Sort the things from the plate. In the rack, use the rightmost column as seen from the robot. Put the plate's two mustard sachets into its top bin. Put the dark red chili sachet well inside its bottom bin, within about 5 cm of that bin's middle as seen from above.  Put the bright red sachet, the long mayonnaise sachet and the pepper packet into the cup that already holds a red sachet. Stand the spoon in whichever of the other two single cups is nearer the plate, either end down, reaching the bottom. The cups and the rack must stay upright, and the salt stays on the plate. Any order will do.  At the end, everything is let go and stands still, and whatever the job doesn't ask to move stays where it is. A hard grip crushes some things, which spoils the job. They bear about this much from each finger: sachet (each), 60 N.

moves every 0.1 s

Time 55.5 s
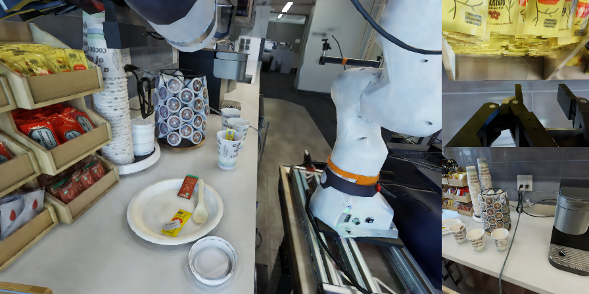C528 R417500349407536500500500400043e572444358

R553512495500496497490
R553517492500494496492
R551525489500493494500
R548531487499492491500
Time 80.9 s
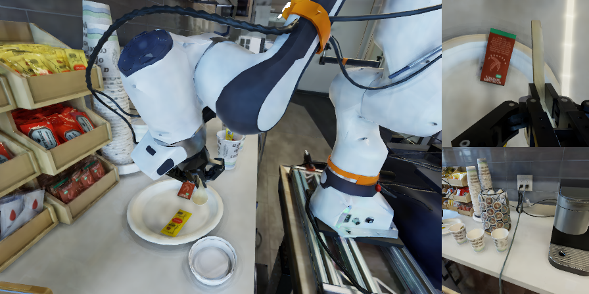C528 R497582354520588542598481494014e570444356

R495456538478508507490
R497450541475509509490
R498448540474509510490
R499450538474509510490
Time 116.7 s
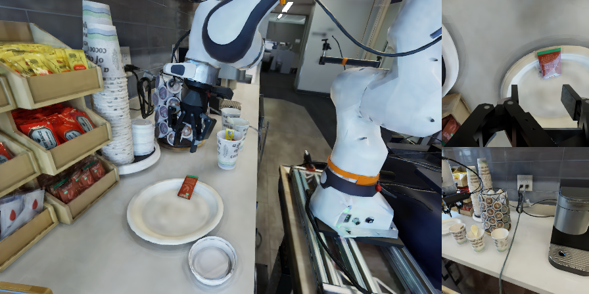C528 R484572375485597480587504452053e589441371

R512522496498482498500
R509519497498486498500
R508516497498488498500
R505513496498489498500
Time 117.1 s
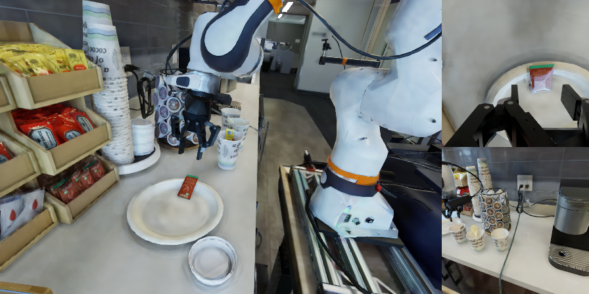C528 R487577376489597479593502463053e585442371

R504511496498491499500
R504510496498492499500
R504509496498492499500
R503509496498493499500
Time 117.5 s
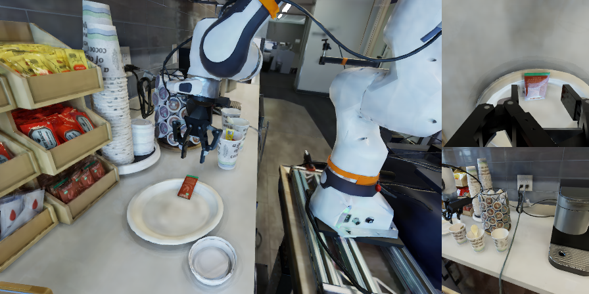C528 R489580376492597479595501470053e583442370

R503508496497493499500
R501507496497494500500
R500504496497495500500
R499502495497497500500
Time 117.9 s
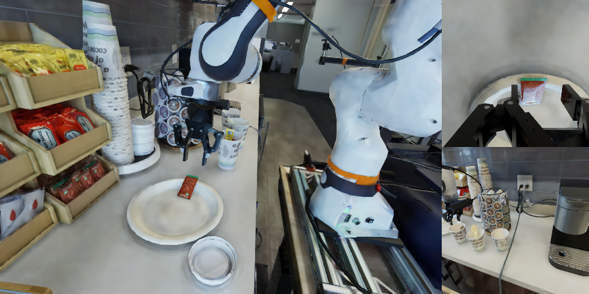C528 R491582376494598479596501474053e581442370

R498501495497498500500
R498500494497498500500
R498500494497498500500
R498500496
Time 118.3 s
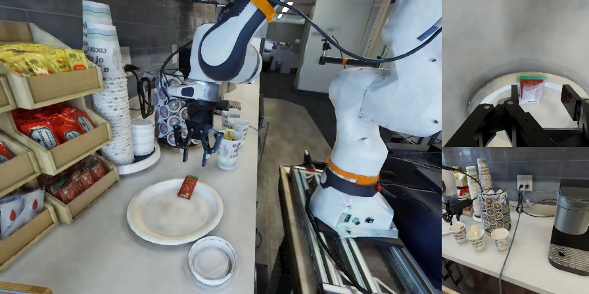C528 R491583375494597477597501475053e581442370

R498499497
R497499499
R497499500
R498499501
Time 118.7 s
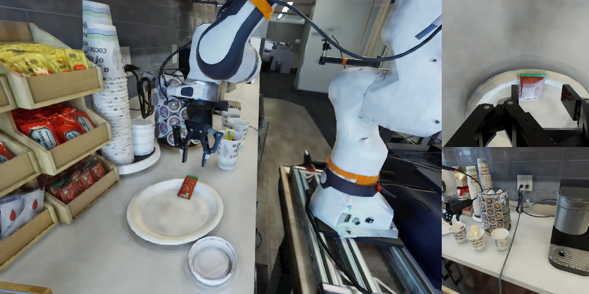C528 R490582375494597476597500476053e581442370

hold
hold
hold
hold
R500510498
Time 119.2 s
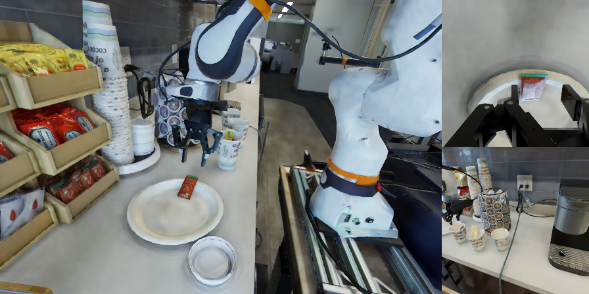C528 R490582375494597476597500476053e580442370

R499520496
R499526495
R497530497503500501500
R496526500504500501500
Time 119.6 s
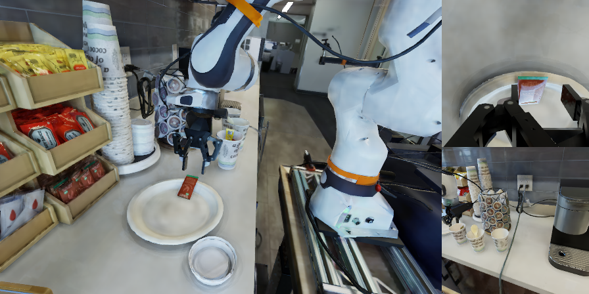C528 R491588372495596474597498476053e575443368

R495521501504500501500
R495515502503500501500
R495510502503500502500
R495506503503501502500
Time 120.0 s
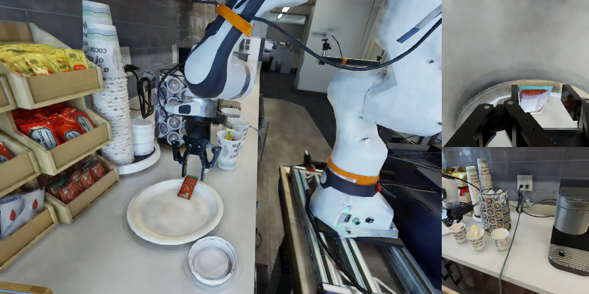C528 R490593372496597475597498476053e569444365

R496504502502501502500
R496502502502501502500
R497502502502500502500
R497501502502500502460
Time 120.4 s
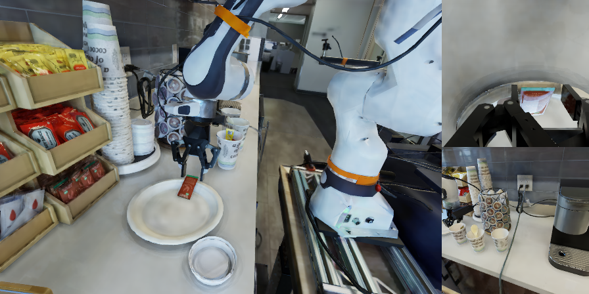C528 R490593372496597475597498476051e569444365

R498501501502500502460
R498501501502500502460
R500502500502500501460
R502502500501500501467
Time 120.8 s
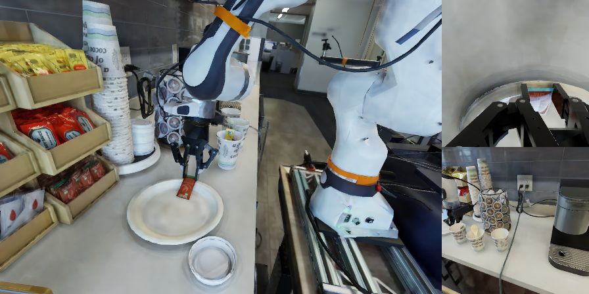C528 R489593372494597477597500476032e568445365

R503502500500501500468
R504502501500501500469
R504501501500500500469
R504501501
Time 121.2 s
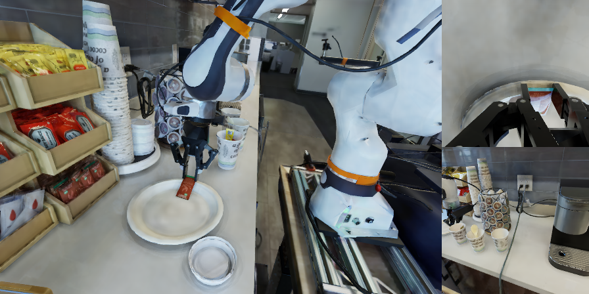C528 R488593372494597477597501475032e568445365

R504501501
R504501501
R504501501
R504494501
R503487501
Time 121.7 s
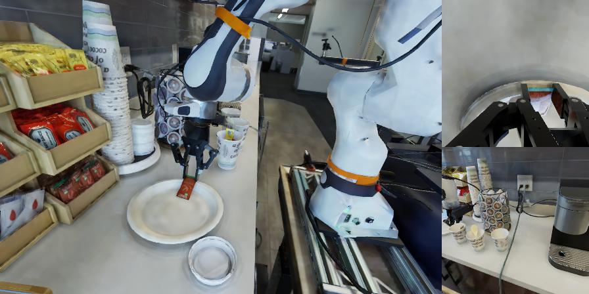C528 R489593372493597477597501476032e569444365

R503469501
R501451501
R499453498
R498461496497503501490
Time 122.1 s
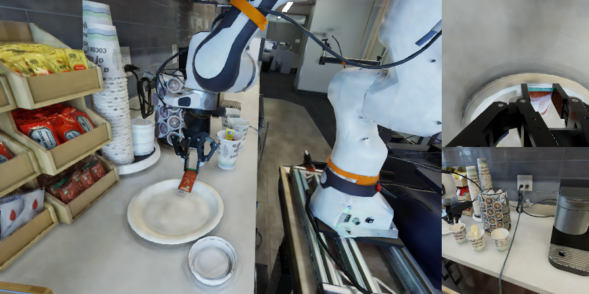C528 R489586373494598479597501477032e576443368

R501474496497503500490
R502484498498502499490
R501489499498501498490
R500489499498501498490
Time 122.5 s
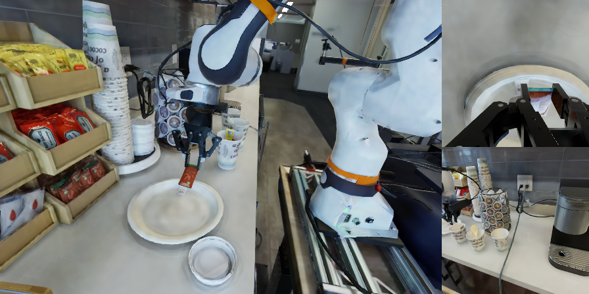C528 R490583372493597478597501476032e581442370

R498490500
R496491500
R496494501
R497497501
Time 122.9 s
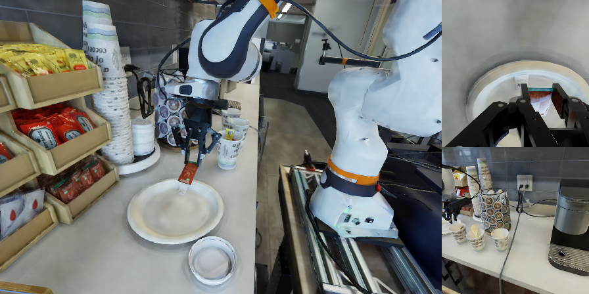C528 R490581372494597476597501475032e582442371

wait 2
R500502500
R500502500
R500502500
R500502500
R500502500
R500502500
R500502500
R500502500
R487495497500504500490
R473488494499507500490
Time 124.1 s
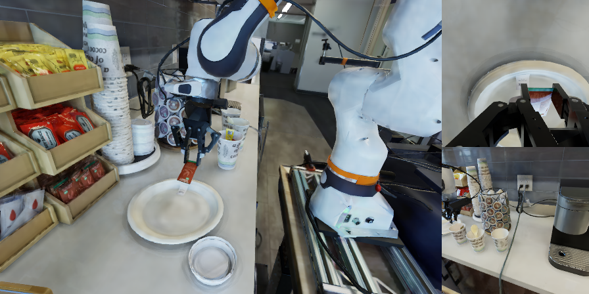C528 R489580373493597477597500474032e582442370

R470486493499508501490
R462484489498510501490
R459484486497513501490
R455482484496515501490
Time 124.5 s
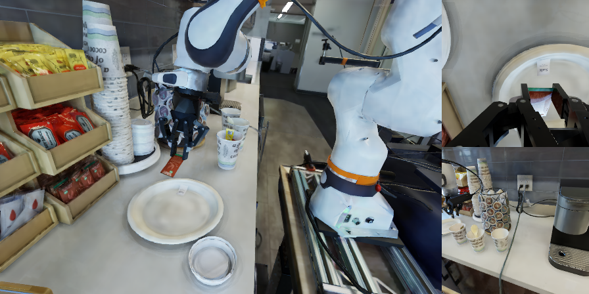C528 R479575371489597476593502464032e580442369

R464487487497512501490
R463488485496515502490
R461488484496518503490
R466490485496516503490
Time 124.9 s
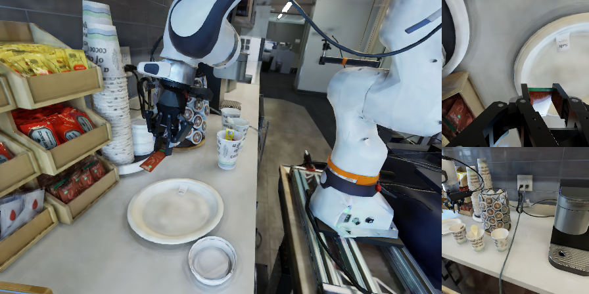C528 R469570367485596475587501451032e576443367

R465492485497519505490
R465494485497522506490
R468497484497525507490
R472499484497527508490
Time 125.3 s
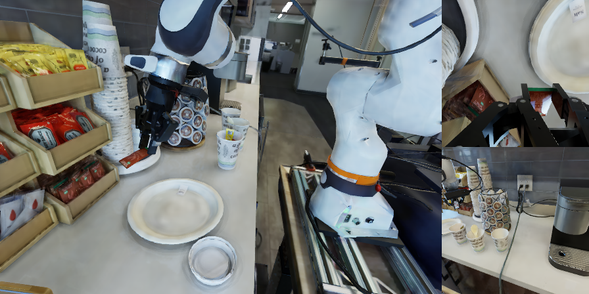C528 R461568363476594476575503434032e574443365

R478502485497528508490
R484505486497528509490
R490507487497528509490
R493508487497528509490
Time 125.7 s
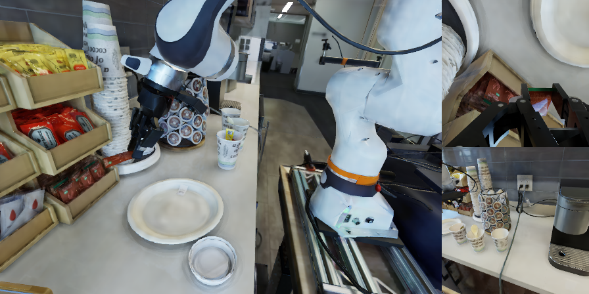C528 R455568359463591481555505416032e572444362

R495508488497528508490
R496508489498528508490
R496508491498528508490
R496508492498528508490
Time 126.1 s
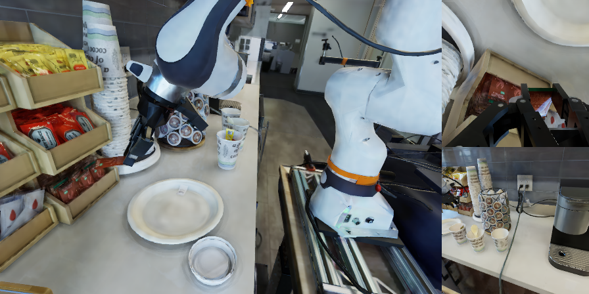C528 R453570354452587489530504405032e569444358

R496508492498528508490
R495508493499528508490
R495508493499528508490
R493508493499529508490
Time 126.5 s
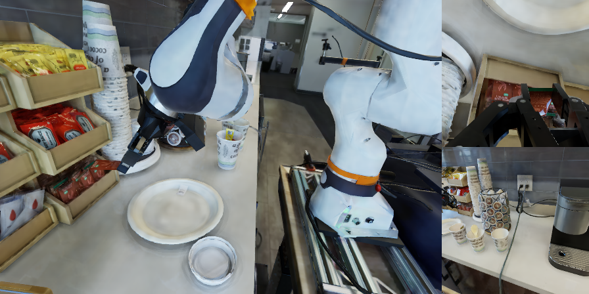C528 R452572350445584499504502400032e565447352

R486509494500527509490
R480509497500526510490
R468511505502519510490
R462513511503514509490
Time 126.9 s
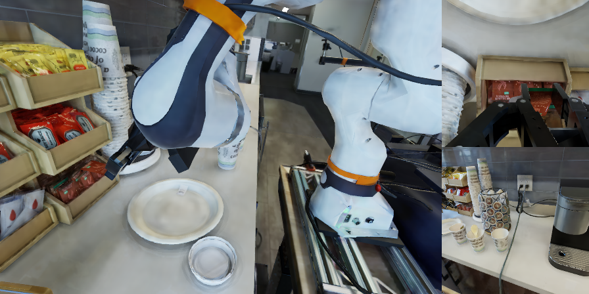C528 R447574347439579510482499402032e558451344

R466511514503508508490
R467509517503506507490
R471506516503504507490
R474503513503503506490
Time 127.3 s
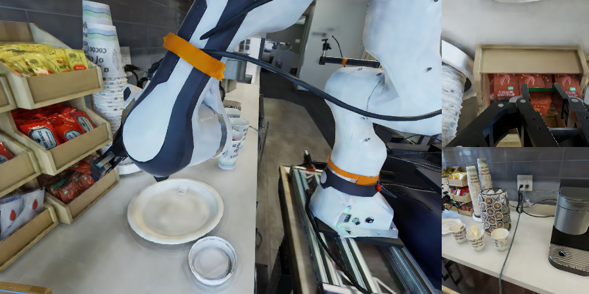C528 R438577350436576514478499402032e550456342

R479502510503502505490
R482501508502502505490
R485501507502501505490
R487500507502501505490
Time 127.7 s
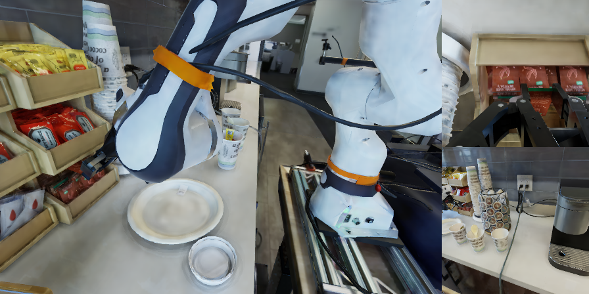C528 R433577351434574514478499403032e546458342

R488501508502501505490e490508497
R489500507502502505490e491508495
R489500507503502505490
R492500506503501504490
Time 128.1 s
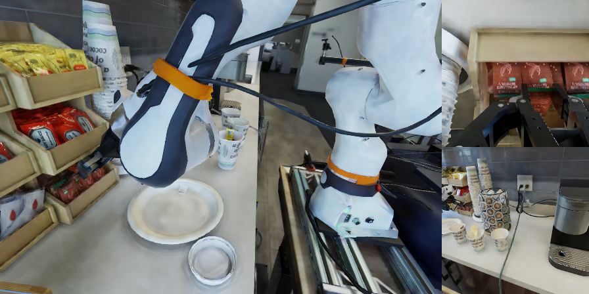C528 R430578352432572515477499403032e544460343

R494499504503501503490
R496498504502501503490
R497497505502501503490
R498497505502501503490
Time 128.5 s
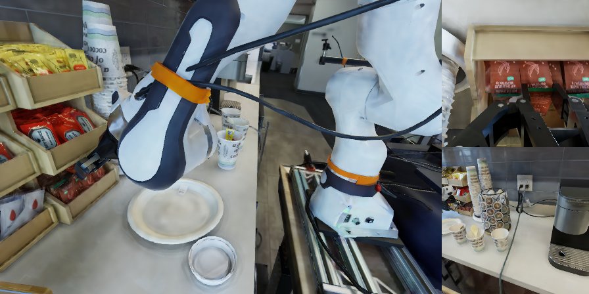C528 R429578352431571515477499403032e543460342

R499498505502501502490
R500499505
R500500504
hold
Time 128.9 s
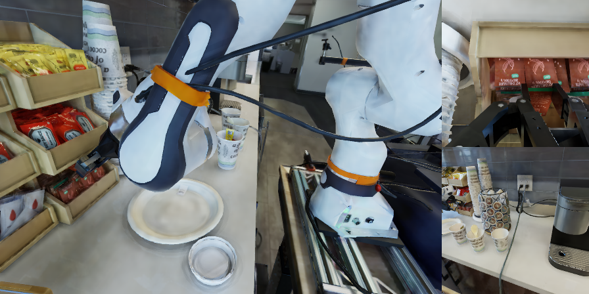C528 R429577353431570517477500403032e543461342

hold
hold
hold
hold
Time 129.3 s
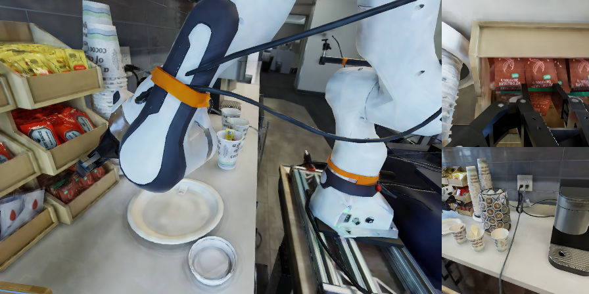C528 R429577353430570517477500403032e543461342

hold
hold
R500500500500500500515
R501500500500500500515
R501500500500500500515
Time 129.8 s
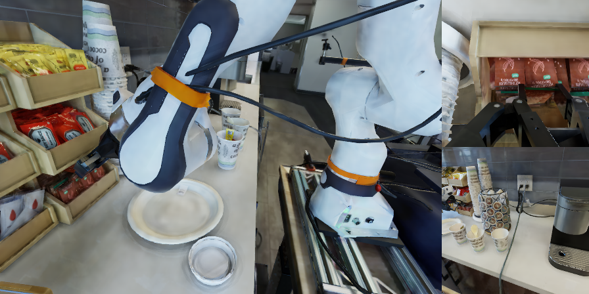C528 R429577353430570517477500403042e543461342

R501500500500500500509
hold
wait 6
R514496496
R527492493
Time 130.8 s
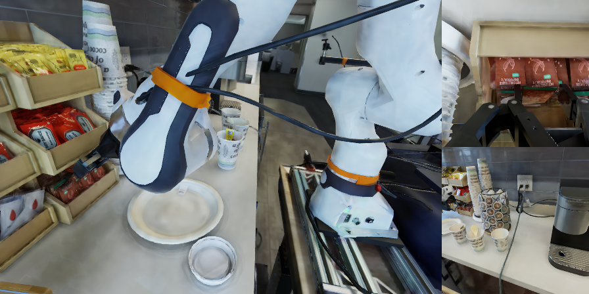C528 R430577353430569517476501403047e543461342

R539487490
R543482489
R540480490
R541470491
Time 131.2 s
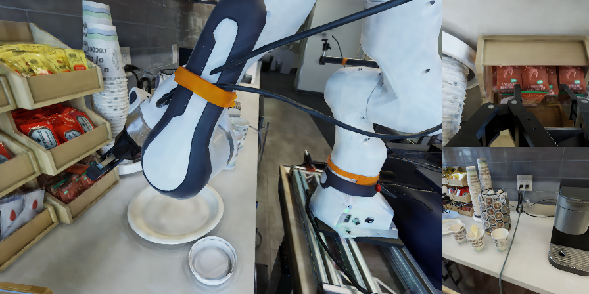C528 R439575350430569518475500403047e549457341

R543461492
R534467494e543474510
R524475495
R515487498499497498500
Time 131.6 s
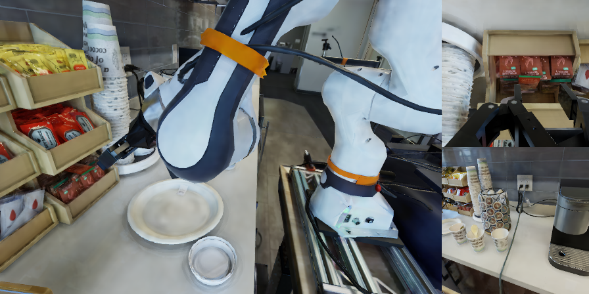C528 R446566348429568519475500403047e557452342

R511497501499498497500
R507500501499498497500
R505500500499498497500
R504498498499498498500
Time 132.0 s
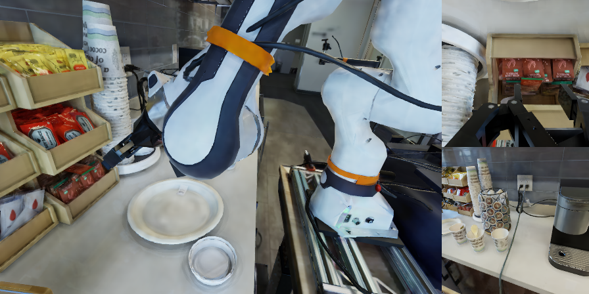C528 R448567349430569518475501403047e559451342

R502496498
R502497498
R501498499
hold
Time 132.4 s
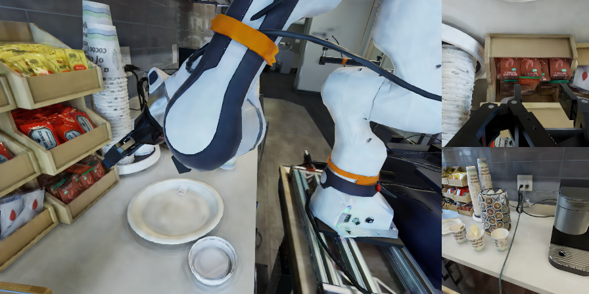C528 R449565348430570517477500403047e561450344

hold
hold
hold
hold
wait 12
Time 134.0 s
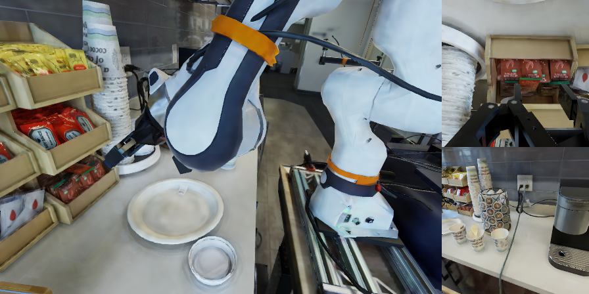C528 R449566348430570517477500403047e561450344

hold
R498499500
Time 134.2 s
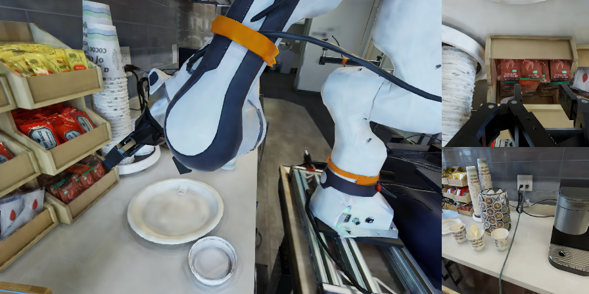C528 R449566348430570517477500403047e561450344

done
